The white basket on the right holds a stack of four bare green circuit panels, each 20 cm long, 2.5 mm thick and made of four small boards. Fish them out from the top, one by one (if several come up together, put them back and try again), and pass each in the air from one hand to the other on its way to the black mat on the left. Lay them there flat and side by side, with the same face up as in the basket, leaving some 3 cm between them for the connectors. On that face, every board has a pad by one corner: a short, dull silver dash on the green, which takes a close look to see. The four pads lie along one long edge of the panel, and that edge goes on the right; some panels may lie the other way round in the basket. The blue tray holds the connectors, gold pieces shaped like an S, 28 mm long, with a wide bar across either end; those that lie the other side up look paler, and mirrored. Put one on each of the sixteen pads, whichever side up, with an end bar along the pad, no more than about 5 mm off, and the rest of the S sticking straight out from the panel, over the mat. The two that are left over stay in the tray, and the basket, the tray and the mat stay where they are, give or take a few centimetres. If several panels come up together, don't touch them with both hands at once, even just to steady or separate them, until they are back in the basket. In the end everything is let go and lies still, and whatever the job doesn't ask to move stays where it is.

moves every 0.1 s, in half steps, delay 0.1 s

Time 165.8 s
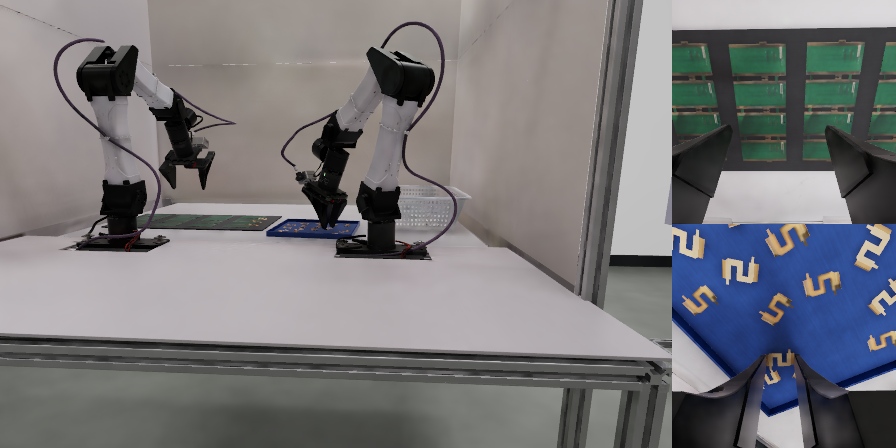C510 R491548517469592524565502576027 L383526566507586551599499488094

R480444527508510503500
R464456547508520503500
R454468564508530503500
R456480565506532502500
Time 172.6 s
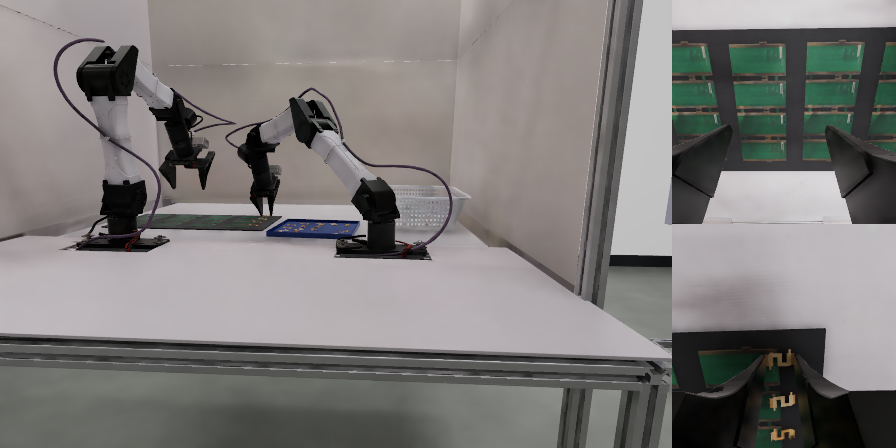C510 R441549580508584553599498488027 L383526566507586551599499488094

R499500497497498501518
R499500497497498501515
hold
hold
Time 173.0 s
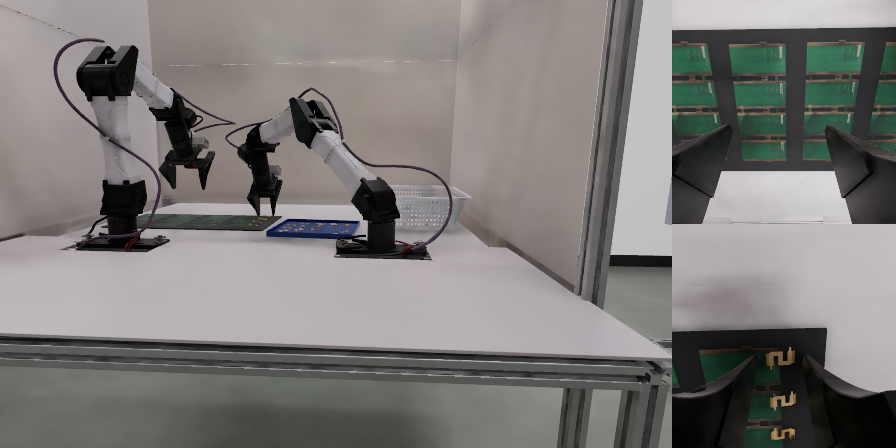C510 R441549580508585553599498488044 L383526566507586551599499488094

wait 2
R501486498
R500470500
R500466500
R499462502
R503462497
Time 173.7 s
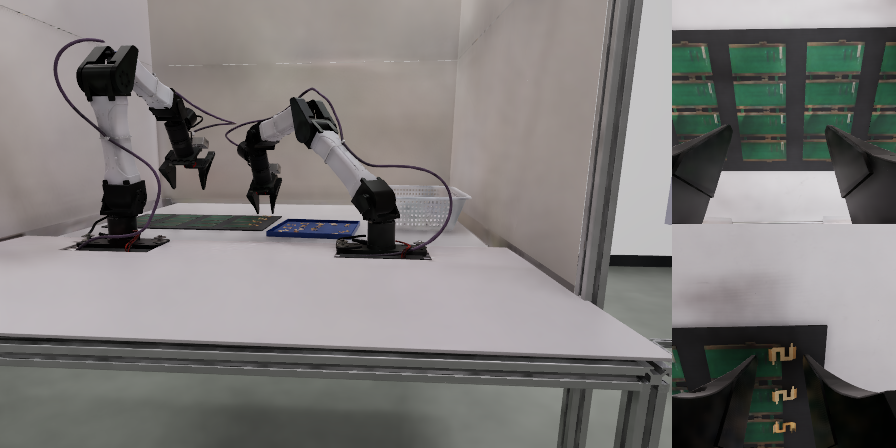C510 R440547580507585552599499489044 L383526566507586551599499488094

R509458493501500496500
R525452473505500498500 L514504496500500500460
R539444455510502497500 L530506494498502499460
R541442457511502500500 L530506494498500499460
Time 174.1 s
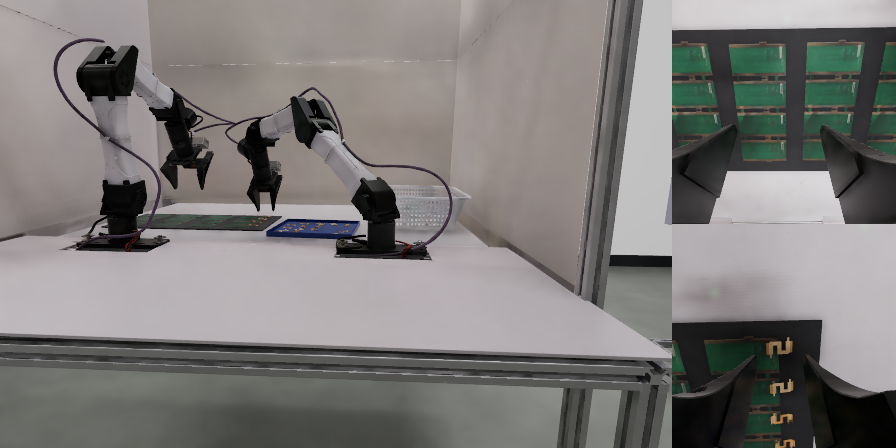C510 R443546577509586549599496489044 L384526566507586551599499488070

R534416463521502505500 L550510490498502499482
R528406470530502511500 L562516486496500501487
R542420453530504506500 L576520482496502501495
R530432470526504505500 L557520488
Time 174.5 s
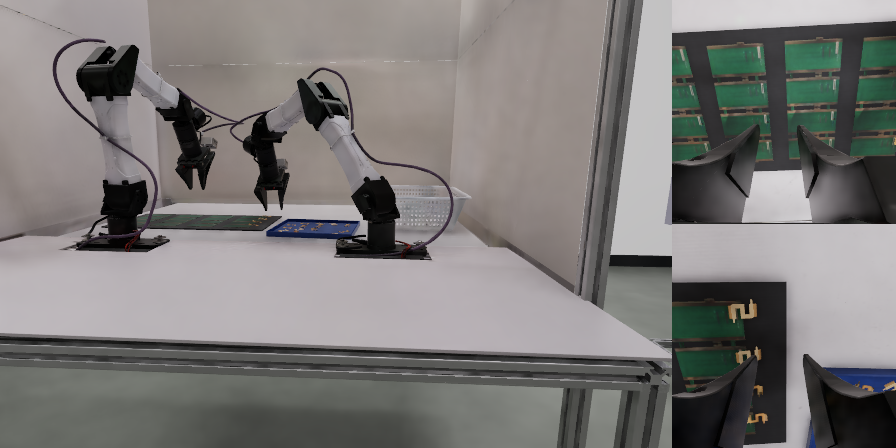C510 R450542567510586549599494490044 L392527565510586551599499484039

R528432476528506506500 L555520490496496501500
R533436473528506506500 L558518491497496501500
R551442452527508503500 L574520488497496503500
R537440468524506504500 L564512493
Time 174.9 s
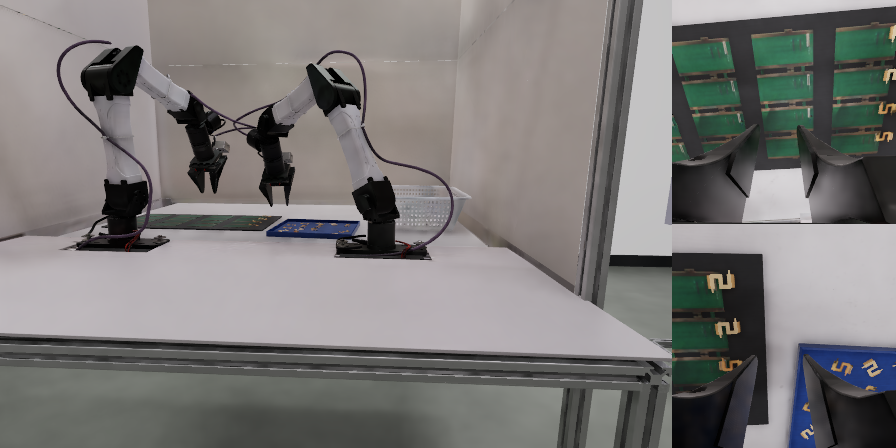C510 R456538558510584554599494491044 L402530561510587548598499481039

R533432472527508507500 L562508499500496500500
R537438468528508506500 L563502503
R554448449525508502500 L578502500503496499500
R542450464523508502500 L566502498
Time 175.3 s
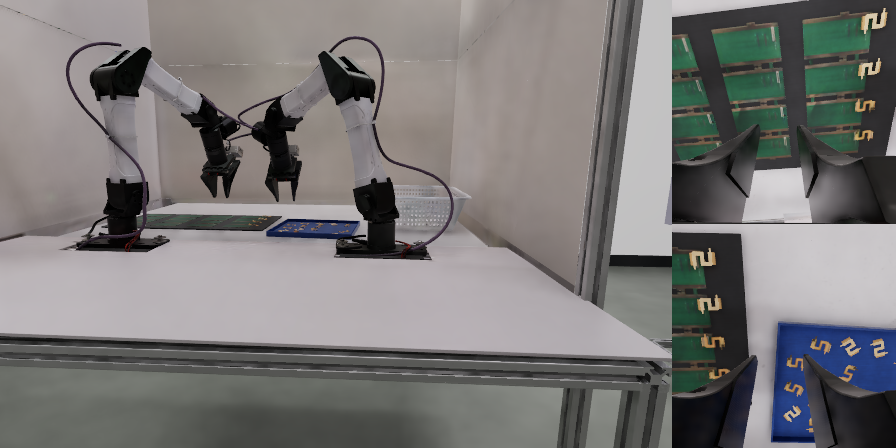C510 R462533550509581558599495491044 L412532559511588545598499479039

R539444467524508504500 L566504498500498500500
R544448465524508504500 L566504500
R559456447522508499500 L581506499502498501500
R548456462521508501500 L564506493
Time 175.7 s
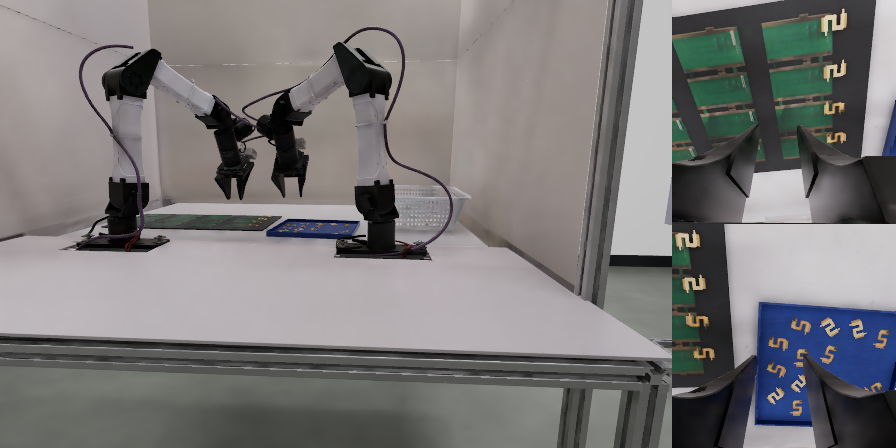C510 R468529542509578562599496491044 L423534558512589545597499476039

R552450472523510502540 L562508492499498502500
R565456472522510499540 L563506495499496502500
R581458463521510495540 L580508494499498502500
R588446472523508495513 L590512485497500503500
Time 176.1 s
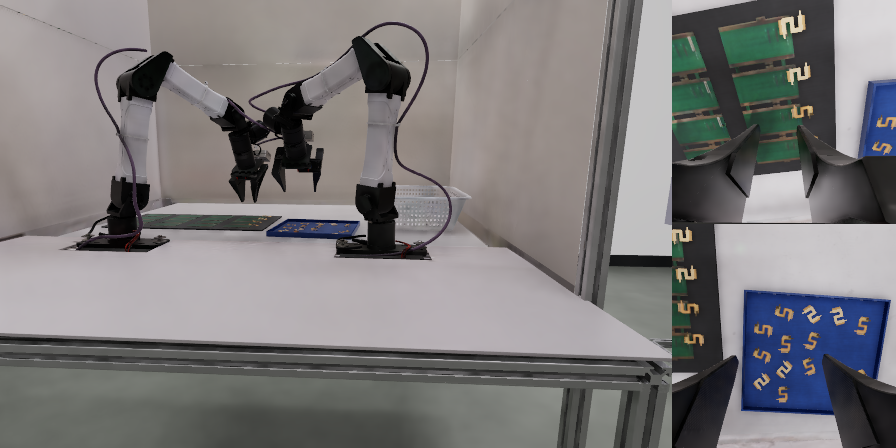C510 R474524536508574567599499490084 L434535556513589544597498474039

R595438485525508496508 L587514482497500503500
R602442494524508493500 L582514484497498503500
R581460499519508490500 L553510489
R582462501517506489500 L553510489498498506500
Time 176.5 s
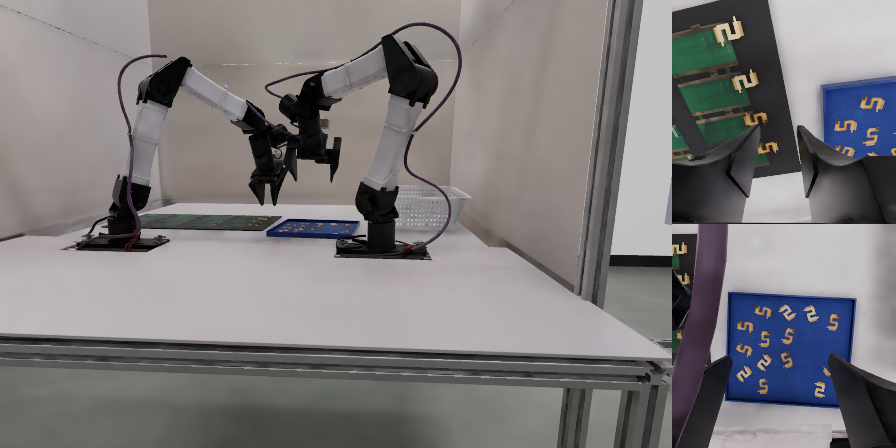C510 R485516532507567574599503489094 L449538553515590542595498470039

R585464500517506487500 L557512488498498506500
R600458499519506488500 L574512488498500506500
R580460501518504491500 L556514486
R577458499516502491500 L550518484498500506500
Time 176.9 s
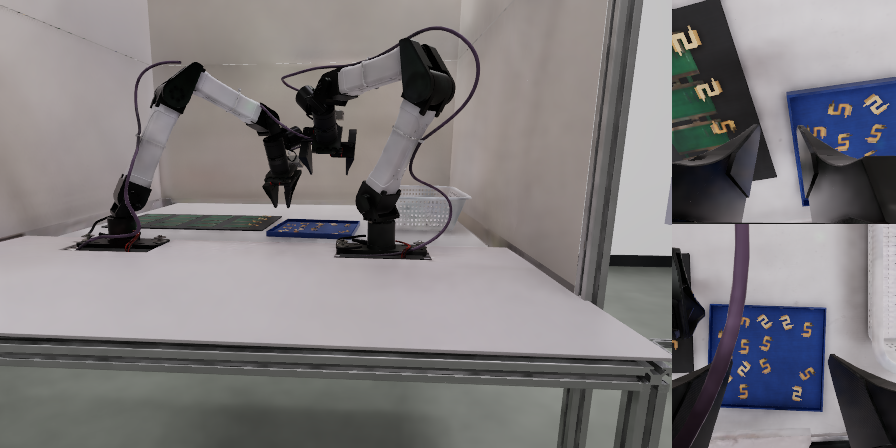C510 R495510532509562578599502487094 L460540552516590540595497468039

R577466498515502488500 L548520485498498506500
R588464497515502488500 L566524487498498506500
R565468495513500492500 L551522488
R563468497515496495500 L534522487498498506500
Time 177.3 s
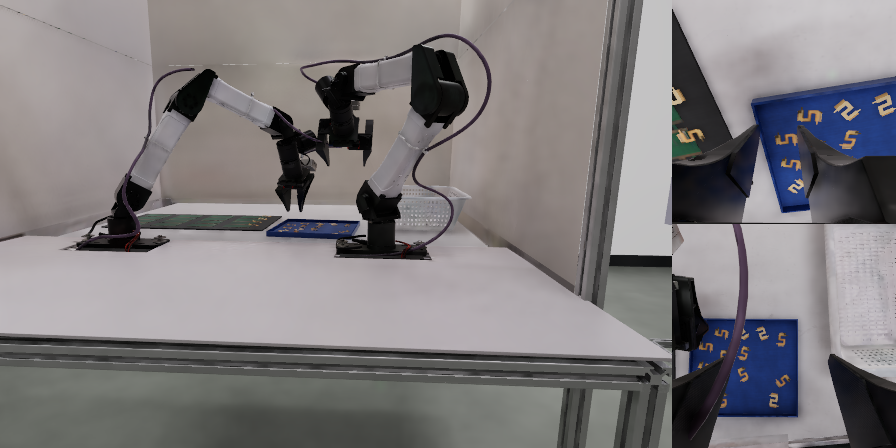C510 R508504531514556582599500483094 L470542550517591539594497467039

R562474499513494494500 L516516491500498506500
R578472500515496495500 L521510495
R556474503512496496500 L520508498
R544472503515490499500 L510508495
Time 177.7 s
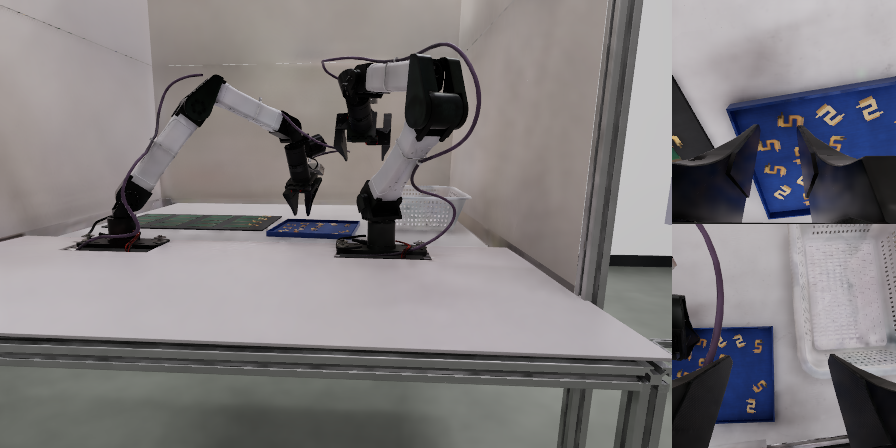C510 R520501530518552584598499480094 L474545549516591538594497466039

R536478506513488498500 L501506496500498506500
R542482508513490498500 L496502501500496506500
R538478507513490498500 L497502503501496504500
R522478510516486497500 L496502501501496504500
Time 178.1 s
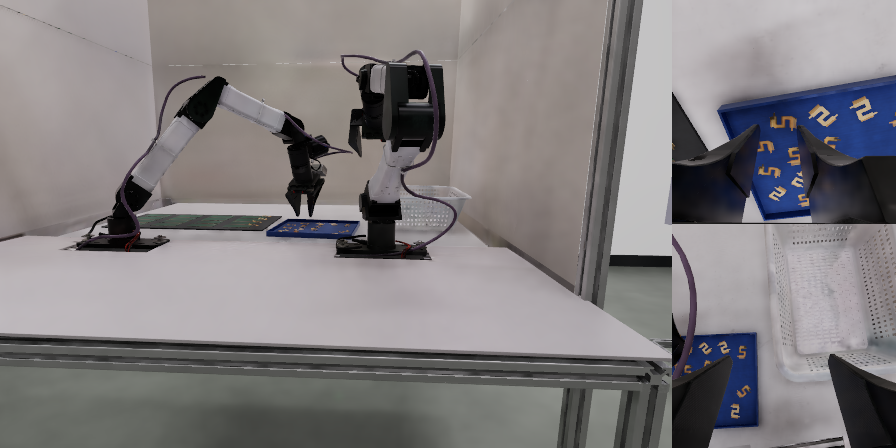C510 R529499528519549585598499478094 L476545548516591538594498466039

R511478512513486498500 L494504500
R509480512514486496500 L496502501
R509478512513488498500
R511478510514492496500
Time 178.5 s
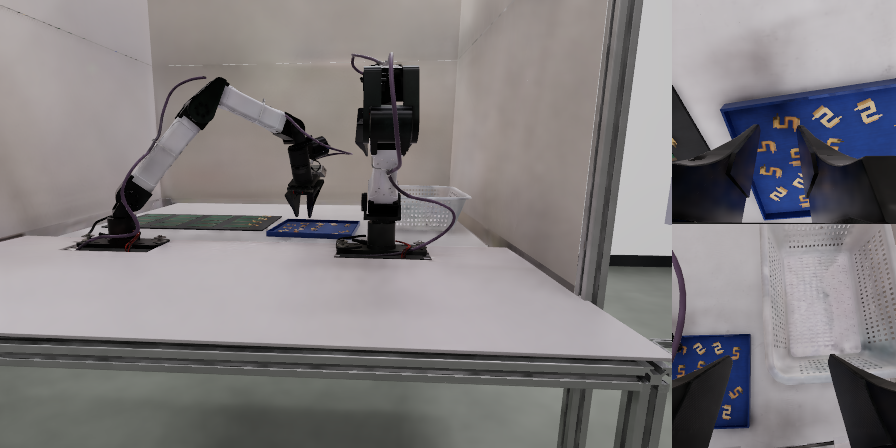C510 R532498528517548586598500481094 L475546548514591538594499467039

R511478510516492497500
R511478510516492497500
R513478511516494497500
R507480511514494496500
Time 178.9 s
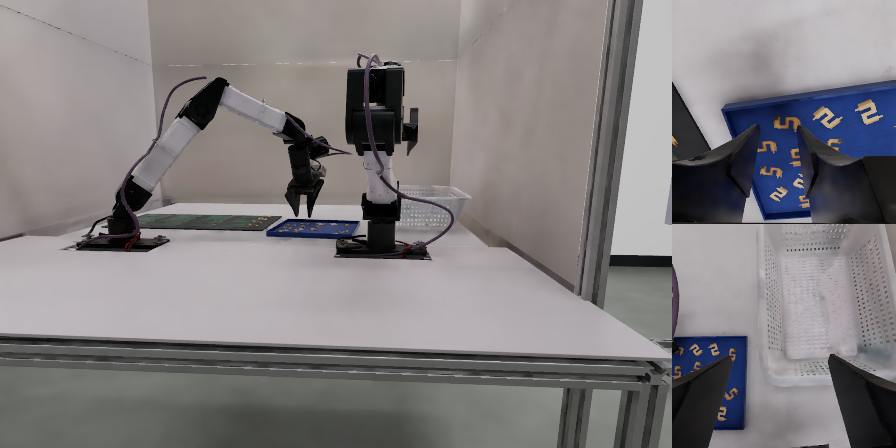C510 R535498528516547587598500482094 L475545549513591538595500467039

R500480513512494496500
R498482512512494496500
R500482511511496498500
R500482511511498498500
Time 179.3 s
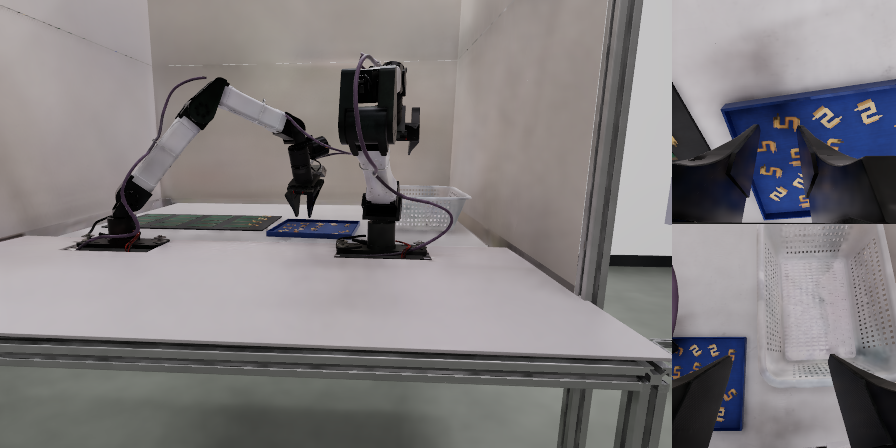C510 R535497528515546588599500483094 L475545548514591538595500467039

R503482510511498498500
R503484510510500497500
R502488505508500496500
R501494503
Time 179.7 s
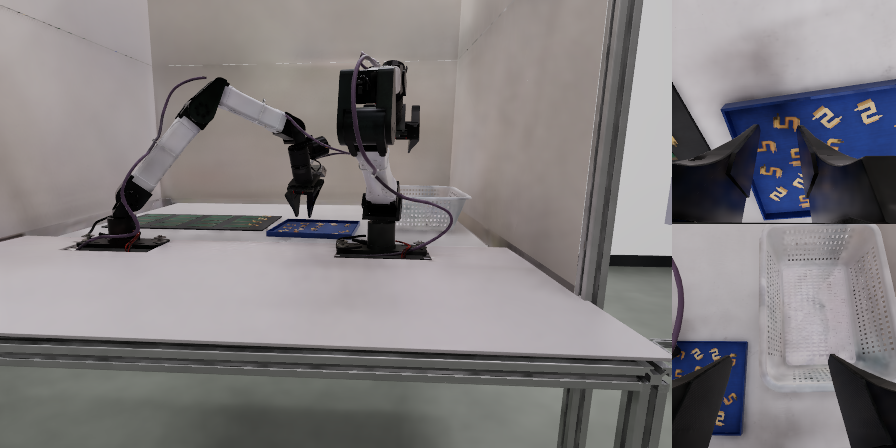C510 R536496529514542589599500484094 L475545548514591538595500467039

hold
hold
hold
hold
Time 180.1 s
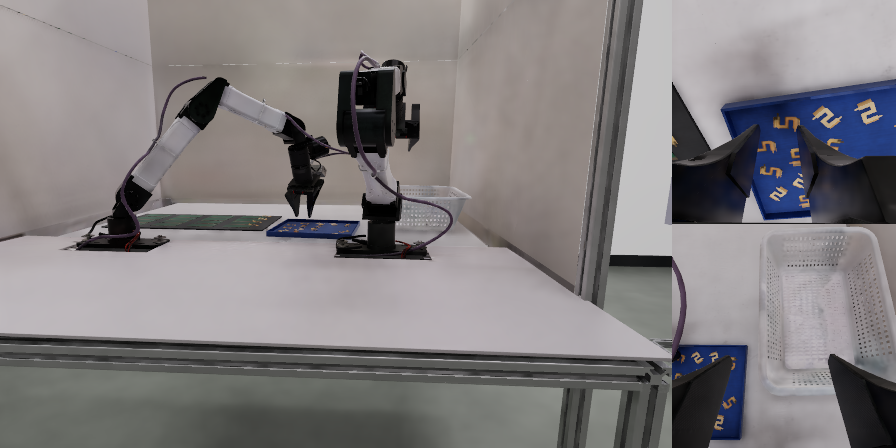C510 R536495530514540590599500484094 L475545548514591538594500467039

L503502499
L503502497
L506506494
L509508493
L509516493
L508520496
L504518499
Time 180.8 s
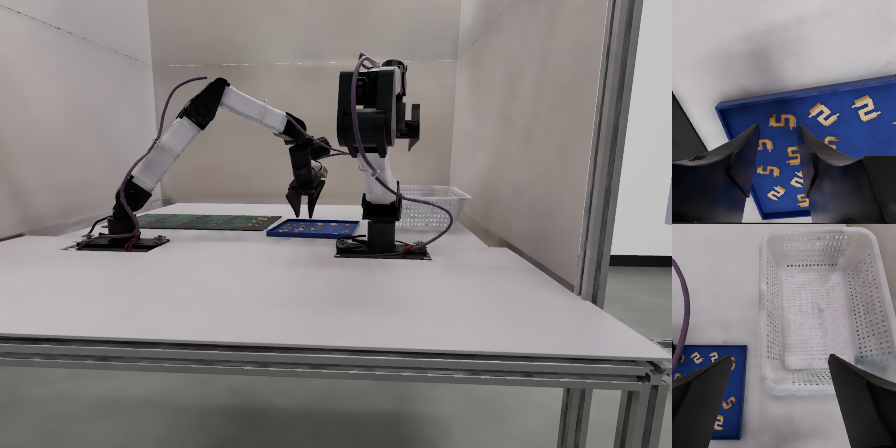C510 R536495530515540590599500484094 L476546547514591538594500466039

L502520501
L500524500
L496524499
L494528498
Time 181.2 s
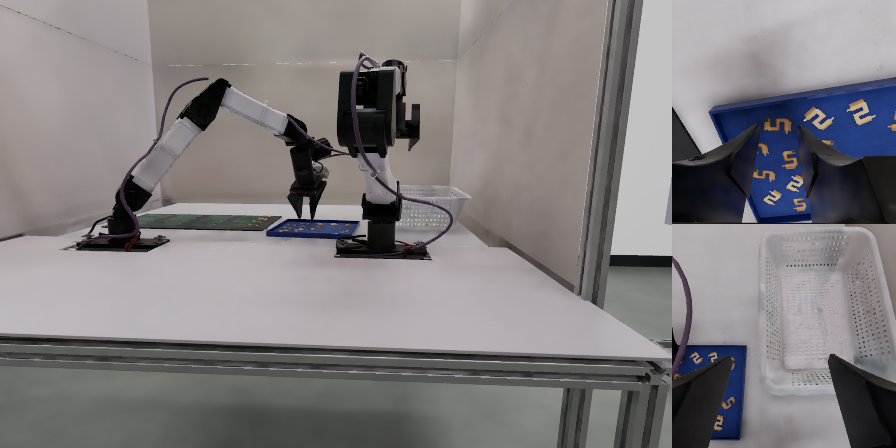C510 R536495530515540590599500484094 L477547548515591539594499466039

L491528497
L489526496
L489524494
L489522494
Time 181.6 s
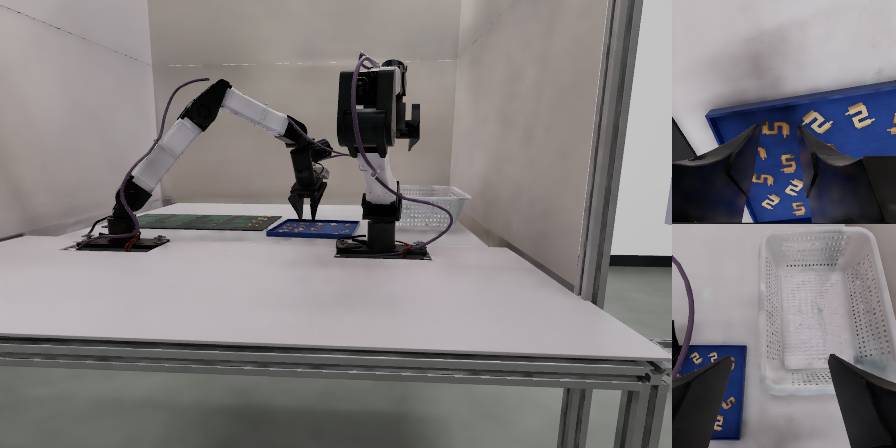C510 R536495530515540590599500484094 L478548548516591539594498466039

L489520494
L489522496
L489518496
L494512498
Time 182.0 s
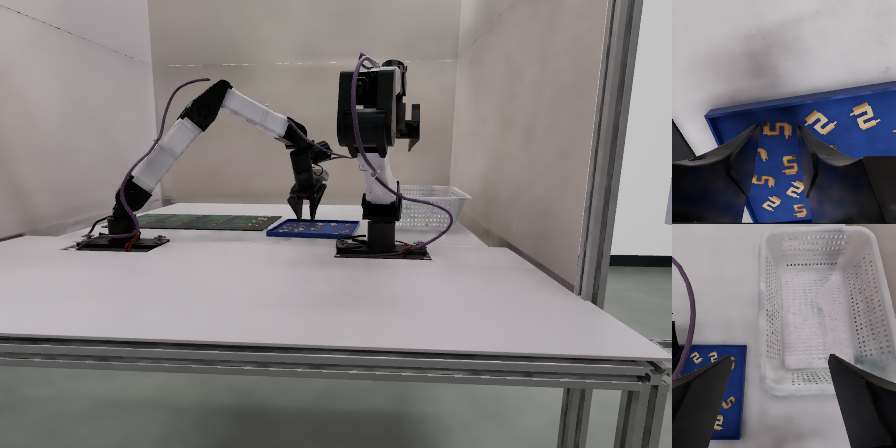C510 R536495529515541590599500484094 L477549547515591538594499467039

L498504499
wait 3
L499500502
L500500500500500500494
L500500500500500500494
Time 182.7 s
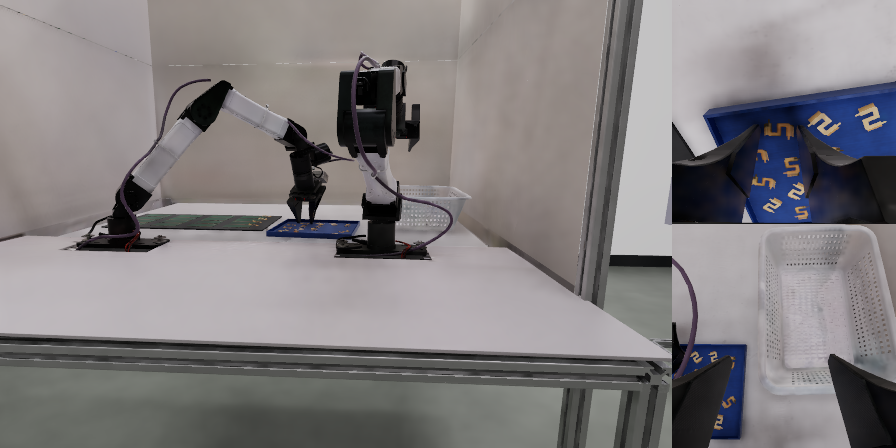C510 R536495529515541590599500484094 L476550547514591538594499467038

L498500499500500500488
L498500499499500502488
L496500499499500502488
L496500501499500502488
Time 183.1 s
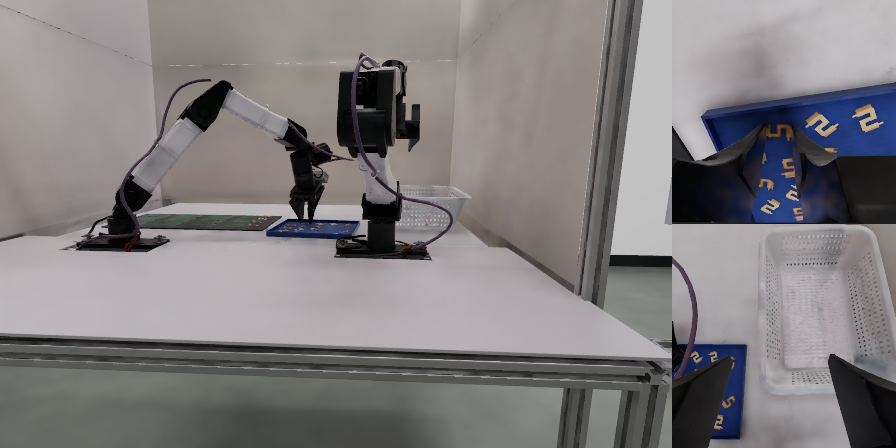C510 R536495529515541590599500484094 L477550547515591539595499467027

L496500501499500502494
L496500501499500502494
L496486501499500502494
L496474501499500502504
